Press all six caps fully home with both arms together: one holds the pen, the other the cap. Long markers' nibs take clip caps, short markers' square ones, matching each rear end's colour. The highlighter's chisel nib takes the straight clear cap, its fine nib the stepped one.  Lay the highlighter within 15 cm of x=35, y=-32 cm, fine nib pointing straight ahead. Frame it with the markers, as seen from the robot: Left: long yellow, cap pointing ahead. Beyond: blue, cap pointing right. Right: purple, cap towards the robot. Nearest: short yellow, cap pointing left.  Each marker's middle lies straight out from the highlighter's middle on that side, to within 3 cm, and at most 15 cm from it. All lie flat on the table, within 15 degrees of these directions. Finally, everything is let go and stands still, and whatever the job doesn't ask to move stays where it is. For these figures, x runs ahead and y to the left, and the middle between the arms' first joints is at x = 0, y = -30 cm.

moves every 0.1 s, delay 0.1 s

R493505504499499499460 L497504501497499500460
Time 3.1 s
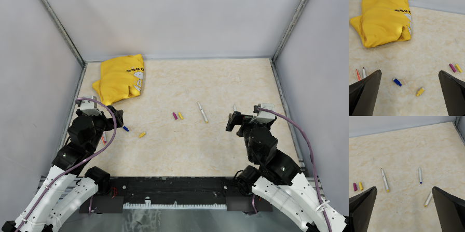C560 R554673352504517599599514494088 L425676362507523597598482497088

R486509508497497499460 L495508503495499500460
R475516514495495498460 L491515504490498500460
R466519518494494498475 L488518506487498500468
R462518519495493500480 L489518505486499499473
R459516520496492501491 L490515505486500498486
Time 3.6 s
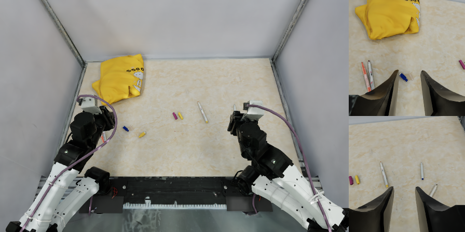C560 R548680356501525597600507497030 L421683364501534594599485504025

R460513520497492503500 L490511506487500497500
R459511521497492504500 L490508507487500498500
R458512521497492504500 L490509507487500498500
R456512521497492504500 L491509507487501499500
R456509520497492504500 L490508507488501499500
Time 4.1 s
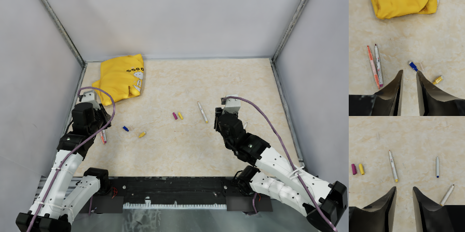C560 R535690363495537593600501505025 L415693366497555584598485513018

R455506521498492505500 L489507507489501500500
R455502522499492506500 L488507508489501500500
R454495524500492508500 L488508508489500500500
R452494525500492508500 L487507509489500500500
R451496525500492507500 L487507510489500500500
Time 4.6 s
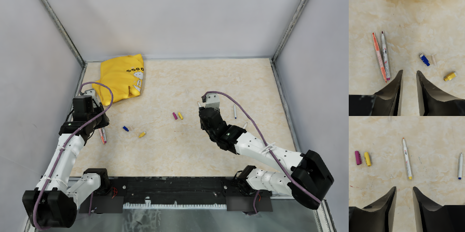C560 R522703370490550586599496514025 L410703368494572569597489520018

R452497525499492506500 L486507510489500500500
R452499525499492505500 L486508509489500500500
R451499525499491505500 L486509509489500500500
R452500524499491505500 L486509509489499501500
R452501524498491504500 L485510510487499501500
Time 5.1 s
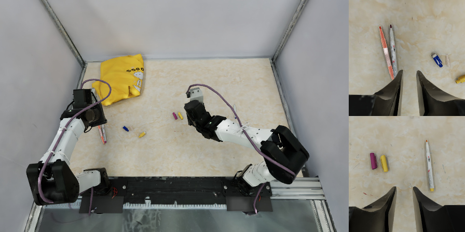C560 R509711377484557580598496522025 L405710370492583555597493525018

R452501524498491503500 L483511510487499501500
R454500523498491503500 L482511510487498501500
R465496516500493503500 L485506506491499501500
R471498512500494502500 L489504504494500501500
R476498510501494502500 L491502504496500501500
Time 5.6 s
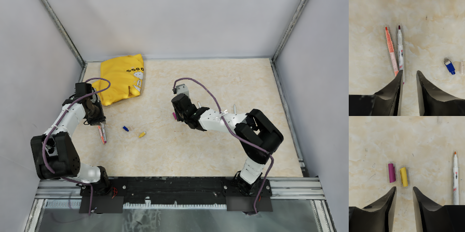C560 R495718384478564573595499530025 L400719373491592537596497529018

R476499511501495502500 L491503505497500501500
R479500510501495502500 L492503506
R480496510502496502500 L492501506499500502500
R481492510503496503500 L492498507
R483490510504497503500 L493499507
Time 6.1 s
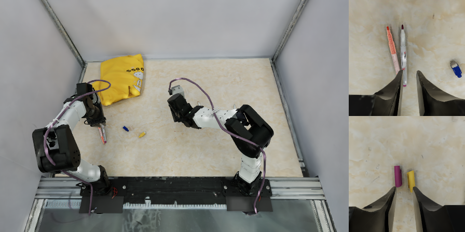C560 R491724386476568569594498533025 L399723372492595531596499529018

R486491508504497503500 L493499508502500502500
R487493508505498504500 L493501507
R487493508505498504500 L493503505
R488492508505498504500 L493501504
R489491506504498503500 L494500502
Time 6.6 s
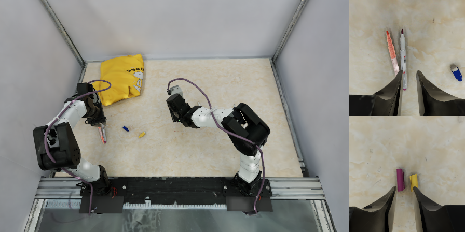C560 R490726387476568569594499534025 L398724373492594532596499529018

R491490505504498503500 L494500501
R491490505504498503500 L495500500
R491490505504498502500 L495501500
R492490505504498502500 L495500500
R493491504503498502500 L497500500
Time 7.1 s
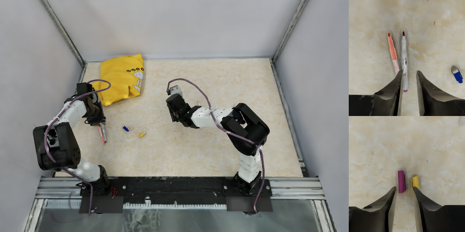C560 R489726387475567570594499535025 L397724374491594533596499529018

R494492503503499502500
R495494503
R496495502
R498496502
R499497502
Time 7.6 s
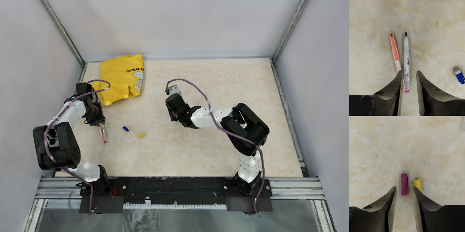C560 R487724388473565571593500536025 L397724374490594533596500529018

R500497501
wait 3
R501505500 L499507500
R500511499500499500500 L499514499
R500516499 L498519499
R501522498 L498520498
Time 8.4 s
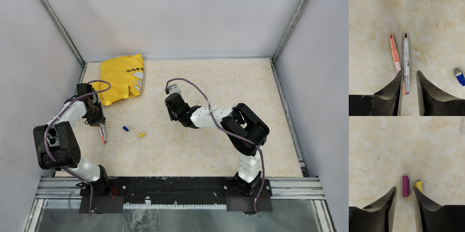C560 R486723389472564572593501536025 L397726374490594533596500529018

R503526496498499498500 L498516501
R505527494497499497500 L498512502
R506524493497499497500 L499509503
R506522493498499498500 L499509502
R506522493498499498500 L499510501
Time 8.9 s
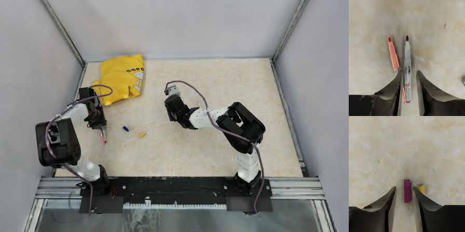C560 R485727390471563572593501537025 L396731373490594532596500529018

R506523493497499498500 L499511500
R506522493497499497500 L499509500
R506519493497499497500 L499505501
R507517493497499498500 L499502501
R507516493497499498500 L499502501
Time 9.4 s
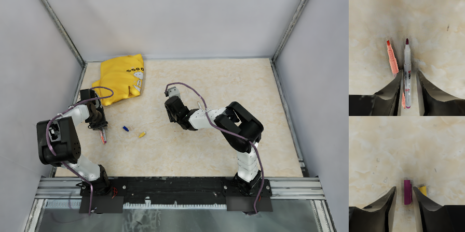C560 R485729390471562572593501537025 L396734373490594532596500529018

R507516493497499497500 L499502501
R507516493497499497500 L499502501
R507514493497499497500 L499502501
R505509495 L499502501
R502503499 L499502501
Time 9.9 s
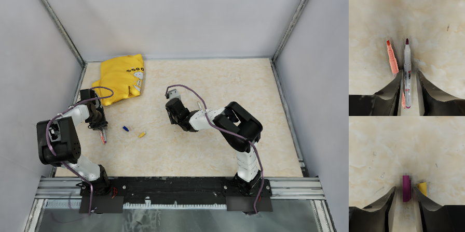C560 R486733388471564571593500538025 L396734373490594532596500529018

L499502501
L499502501
L499502501
L499502501
L499502501
R500500500500500500474 L499502501500500500481
R500500500500500500474 L499502501500500500481
R500500500500500500485 L499502500500500500490
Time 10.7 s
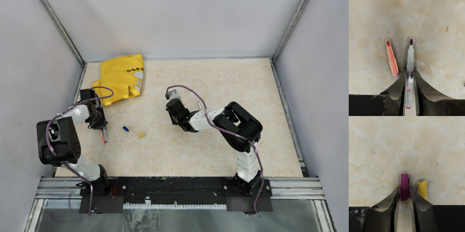C560 R486733388471565570592500538013 L396734374490594533596500529009

R500500500500501500488 L499502499499500500491
R500500500500500500488 L500502499499500500491
R500500500500501500488 L500502499499500500491
L500502499
hold
R501495500 L500496499
R501489501 L500491499
R501476501 L500478499
R501463501 L500464499
R502454502502499500490 L503457501500501500491
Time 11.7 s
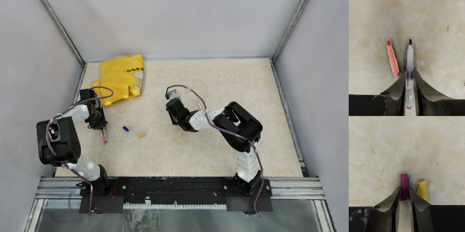C560 R486733387472566570592499538012 L396734373490594531596500529009

R501446504506497501490 L506454503502503501491
R501451508512492500490 L517459504502508501491
R502462510516488498490 L528466504501512500491
R503472512520484496490 L537472507500517500491
R504478513522482495490 L541475508501519500491
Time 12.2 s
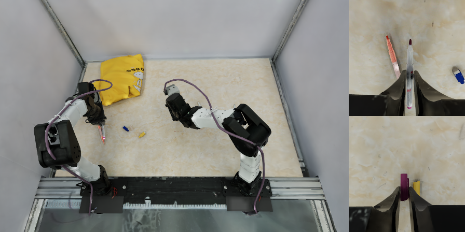C560 R487722388469562572589494544012 L399724375492594532597501523009

R504477516523482496490 L542476510501519500491
R500470518525482498490 L542478510501519499491
R498465519527481499490 L542480510501519499491
R498464519527480499490 L542482510500520499491
R498463519528479499490 L543482509500520499491
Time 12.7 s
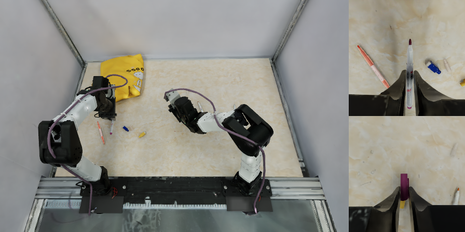C560 R490724391459553574577476559012 L413720379498594534600502500009

R497463518528479499490 L544482509500520498491
R497464517529479498490 L545481509500520498491
R496466515528478498490 L545481508500520498491
R497470514528478497490 L545481508500521498491
R498474513527478497490 L545481507499521497491
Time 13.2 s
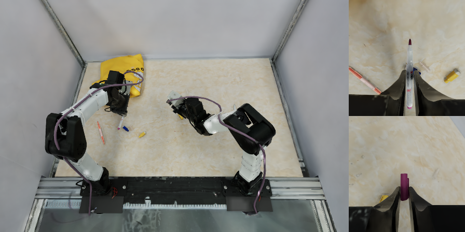C560 R492719397445537575561456566012 L428718384505594533597503476009

R498480511526478496490 L545481506499521497491
R497482509526478495490 L545481505499521497491
R497481508526478495490 L546481504499521498491
R497480506525478495490 L546481503499522498491
R498480506525478495490 L546481504499522498491
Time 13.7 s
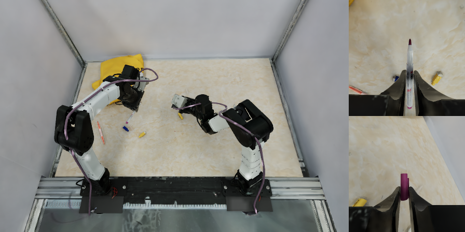C560 R494716402430524568542437565012 L442715388513594531589503454009

R498480505525478495490 L545481503498522498491
R498481505526478495490 L545481502498521498491
R497480506526477495490 L545480501498522498491
R496477507527477495490 L541481498498520498491
R496474509528477496490 L538482496498519497491
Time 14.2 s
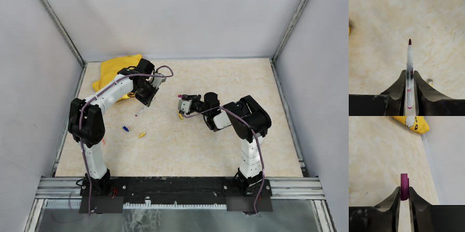C560 R496716405418517555522421557012 L457713394519594528575504434009

R496474508528477496490 L534483496497516497491
R497478506527477495490 L533483496497515498491
R498481505526477494490 L531484498498512498491
R498483504526477494490 L529485498498510498491
R498487503523478494490 L523486495497507498491
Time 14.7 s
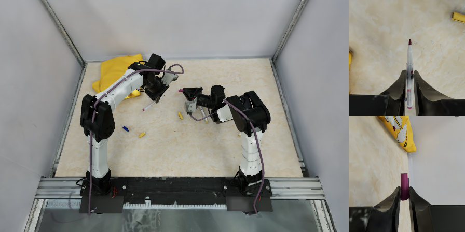C560 R497710410408509538506407535012 L468711397523594524563504423009

R498492501520479493490 L519486495497505497491
R493496494514481495490 L514487492497503497491
R489498490509484496490 L511487489497503497491
R486501488505488497490 L510486489498503497491
R487502489502490498490 L511486489498503497491
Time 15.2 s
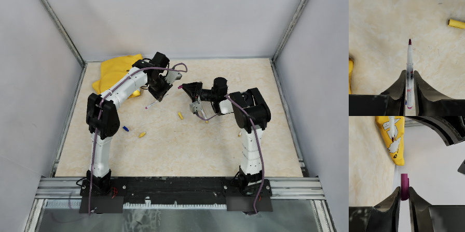C560 R497707412403508521495401514012 L471711399523595522561504421009

R488500491501492499490 L511485490499503497491
R486499490500493500490 L511485490499503497491
R485499490500493500490 L510487491499502497491
R486499490499494500490 L506491493
R489499493499495500490 L502493496
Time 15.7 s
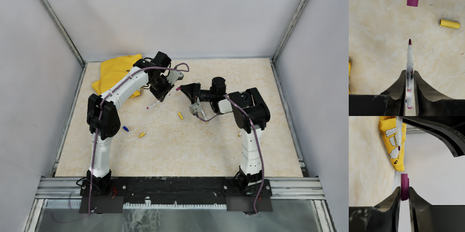C560 R494707410402509516493401512012 L473709397525595520559502419009

R492499495499496500490 L499495499
R494499496499496500490 L499494501
R494499496499497500490 L499495502
R494499496499497500490 L499495502
R494498496499497500490 L499495502
